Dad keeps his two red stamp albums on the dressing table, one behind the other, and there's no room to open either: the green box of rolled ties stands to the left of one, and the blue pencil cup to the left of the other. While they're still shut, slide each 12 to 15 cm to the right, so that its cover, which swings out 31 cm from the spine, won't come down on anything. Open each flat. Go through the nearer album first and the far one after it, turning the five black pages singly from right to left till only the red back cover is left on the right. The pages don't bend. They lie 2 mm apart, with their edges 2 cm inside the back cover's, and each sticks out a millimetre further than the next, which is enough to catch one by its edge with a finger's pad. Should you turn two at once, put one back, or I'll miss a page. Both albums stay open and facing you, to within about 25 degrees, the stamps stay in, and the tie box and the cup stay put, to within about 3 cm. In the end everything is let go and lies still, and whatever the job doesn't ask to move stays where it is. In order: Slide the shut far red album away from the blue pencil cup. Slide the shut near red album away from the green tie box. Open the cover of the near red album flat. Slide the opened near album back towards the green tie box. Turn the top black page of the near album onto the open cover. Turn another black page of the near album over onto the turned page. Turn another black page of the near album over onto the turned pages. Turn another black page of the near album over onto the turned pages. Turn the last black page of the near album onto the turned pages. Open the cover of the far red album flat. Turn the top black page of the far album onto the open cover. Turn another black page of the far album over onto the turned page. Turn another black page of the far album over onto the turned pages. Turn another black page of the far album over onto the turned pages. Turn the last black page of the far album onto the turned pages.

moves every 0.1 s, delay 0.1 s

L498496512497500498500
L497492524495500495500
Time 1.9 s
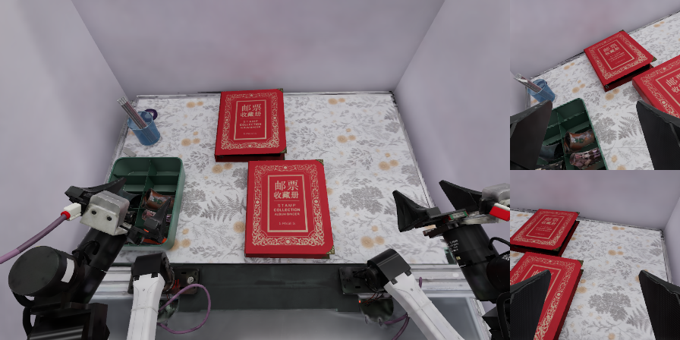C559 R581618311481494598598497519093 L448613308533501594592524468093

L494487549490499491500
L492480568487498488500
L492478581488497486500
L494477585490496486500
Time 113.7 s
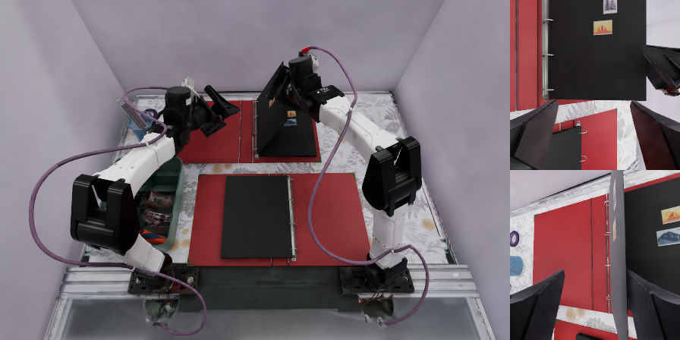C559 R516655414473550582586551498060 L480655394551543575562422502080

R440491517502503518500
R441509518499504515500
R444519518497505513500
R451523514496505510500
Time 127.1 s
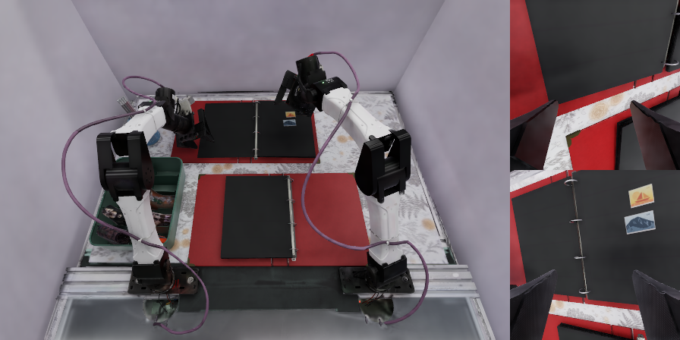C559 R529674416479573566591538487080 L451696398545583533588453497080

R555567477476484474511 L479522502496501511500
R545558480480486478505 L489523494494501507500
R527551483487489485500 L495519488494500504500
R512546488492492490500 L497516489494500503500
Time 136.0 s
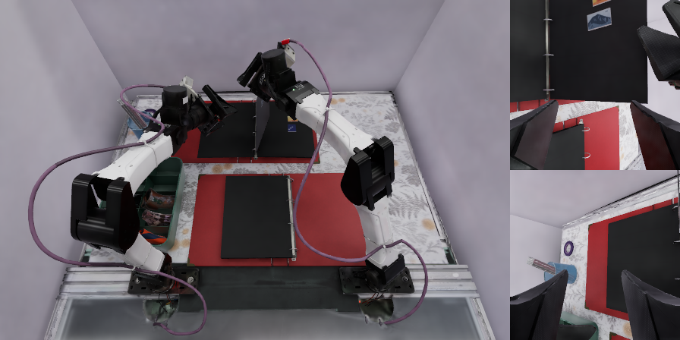C559 R491645418463537585572570501056 L478655394553543573563422500080

R476527506496504501500
R491526506495504499500
R501526506495504497500
R503526506496504496500
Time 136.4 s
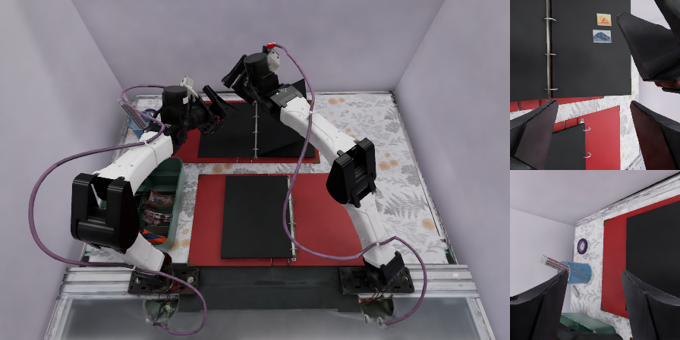C559 R481646418460535585567574502056 L478656394553543573563422501080

R503527507496504496500
R503529506496504496500
R502527505496503496500
R502520503497502497500
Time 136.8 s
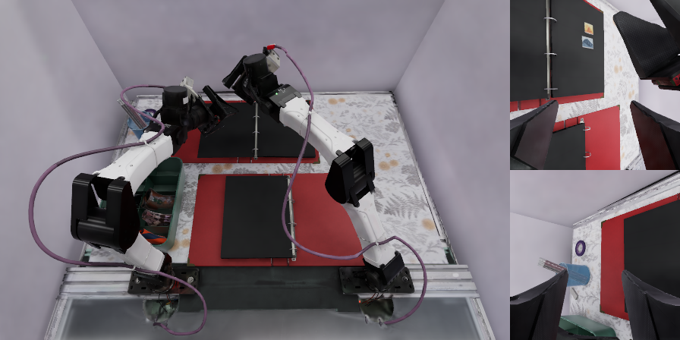C559 R482649419463536585568573499056 L479656394553543573563422500080

R501511501
R501502500
hold
hold
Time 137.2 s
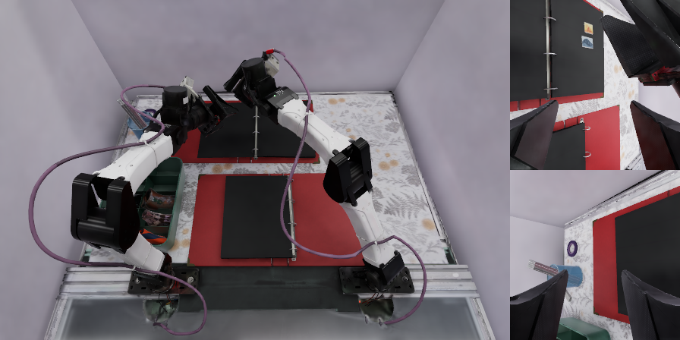C559 R482653419465539585570572496056 L479656394553543573563422500080

hold
R512497499 L491508502497502503500
R525494498 L483517504494505506500
R550493497499498498500 L468533507489509512500
R570475497500497498500 L457541509486513517500
R577476496498493493509 L451547506484516521500
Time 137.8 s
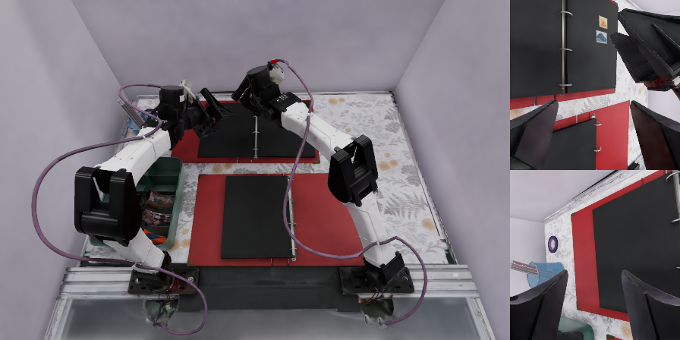C559 R491664418468549581574567489056 L473663396553552567568427504080

R573488493495490488509 L450552501482519522500
R564517486488485480515 L451555496480521523500
R557549478480483474509 L450556493479522523500
R557564474476482471514 L457555490481519521500
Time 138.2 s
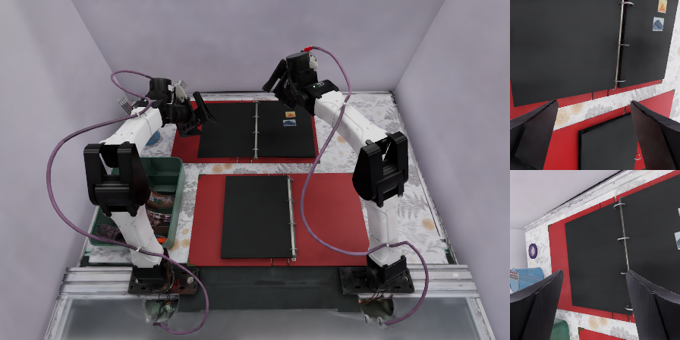C559 R517661420473556579580558487069 L457679402548573550582443504080

R557568474474481471508 L464553487484516519500
R561569477474482471513 L475548484489510515500
R565567480474483471508 L483541488494507513500
R556560480478484475511 L488528494498503509500
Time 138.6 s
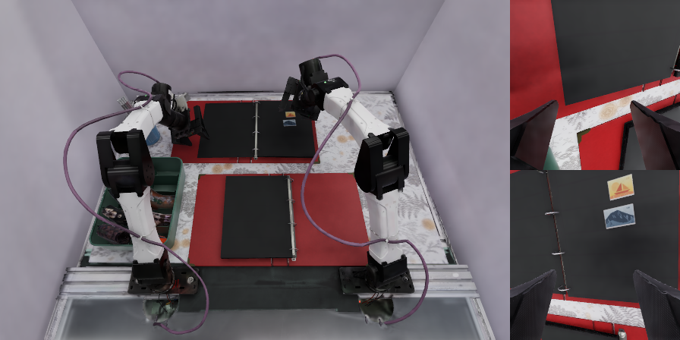C559 R534680415483579559594531487083 L448696401541586531590457499080

R545553482481486479506 L491522496499502506500
R525547485487489485500 L494519498500501504500
R511543491492492490500 L496517498
R501534495497494494500 L496516497
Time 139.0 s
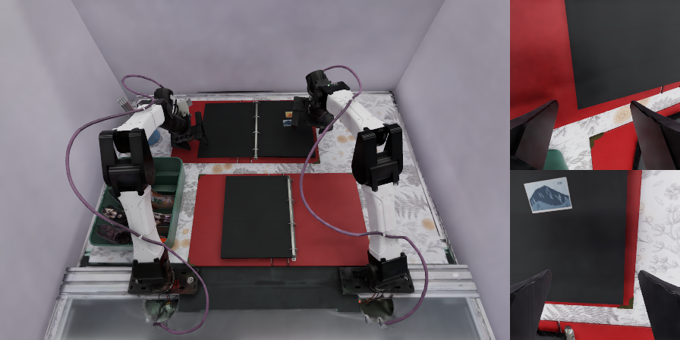C559 R547697410493590542599511493091 L446701400538587530592461497080

R497529497498496497500 L496514498
R496524499499497498500 L497514497
R495521501500497499500 L497514496
R495520499 L497515494
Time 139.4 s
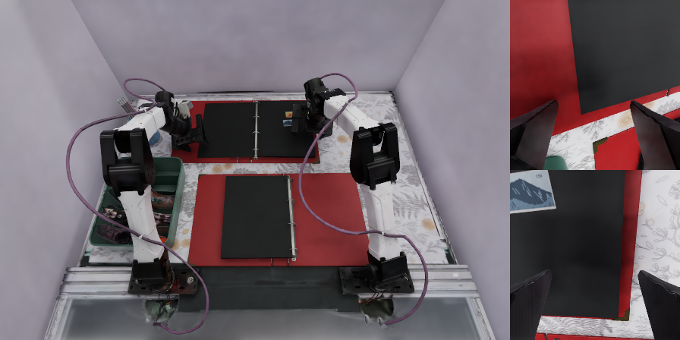C559 R548705410495591540600508494091 L446704400538587531592461497080

R495519498 L496514493
R494516498 L497516492
R494516497 L497519490
R491515496498497499500 L498519489497500501500
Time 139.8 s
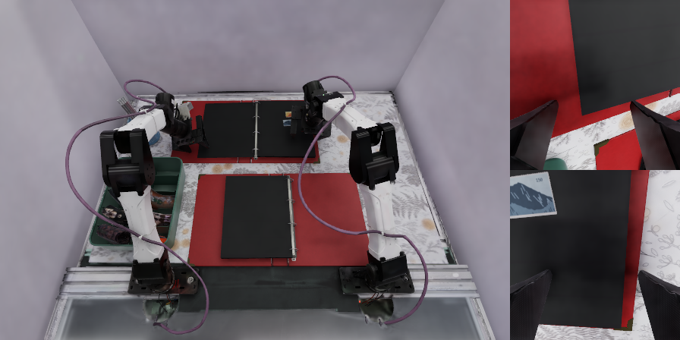C559 R547707411495591542600508495091 L446704399538587532592461496080

R489514495497497500500 L500519489496500500500
R485512494497497500500 L503519488495500499500
R482510493497497501500 L506519487495501499500
R481508493497497501500 L509519486495501498500
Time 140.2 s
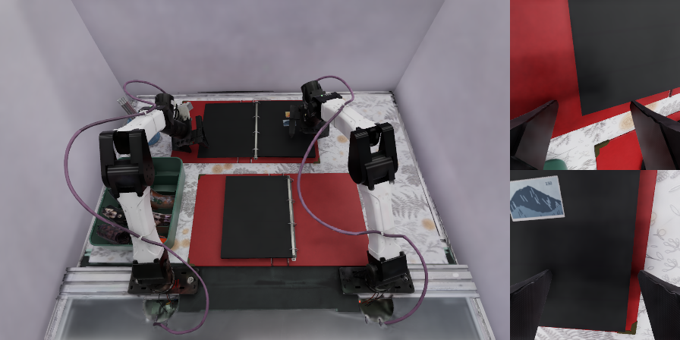C559 R545707411494590543600509496091 L446704399538586533592461496080

R483507494497497502500 L510519486494502497500
R486505495497497502500 L511519485494502497500
R486504495497497503500 L513520484493502496500
R486504495497497503500 L512520484493502497500
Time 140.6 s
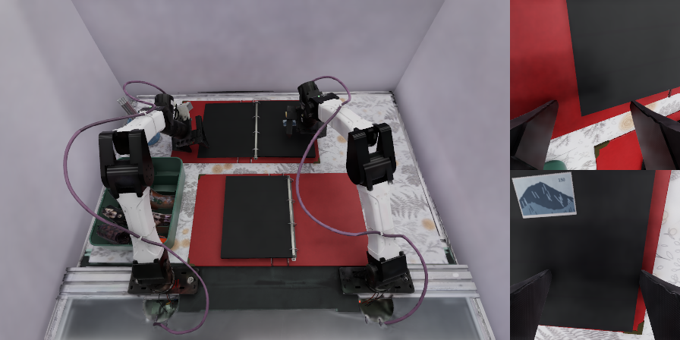C559 R543707411494590544600509497091 L446704399539586534592460495080

R486504495497498502500 L512520484493502497500
R487504495497498502500 L511520483492502497500
R487504495497498502500 L511520483492502498500
R487505495497497503500 L510520483492501498500
